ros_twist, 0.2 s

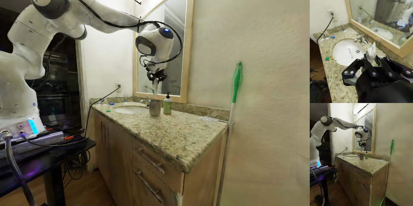R 503 -503 247, 70 42 -57, 51 -86 -2, 35. Camera -176 -797 202, 91 39 -14, 40 -92 3

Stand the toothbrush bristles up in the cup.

twist: {linear: {x: 0.001, y: -0.001, z: -0.023}, angular: {x: 0.00, y: 0.00, z: 0.00}}
gripper: {position: 0.000}
